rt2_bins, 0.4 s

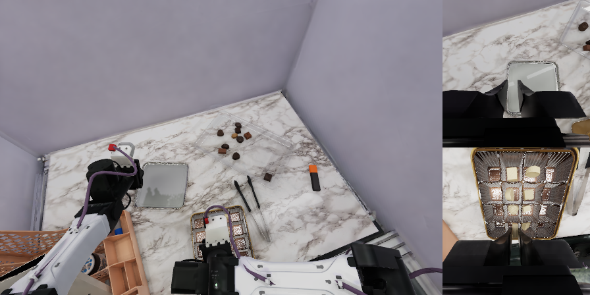R 166 -13 76, 47 -8 -88, -16 -99 0, 12. L 516 169 96, 80 -29 -53, -35 -94 0, 26. Camera 125 -10 756, 50 -17 -85, -34 -94 -1

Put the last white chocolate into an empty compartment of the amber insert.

0 128 128 121 128 128 128 255 128 128 128 128 128 128 177
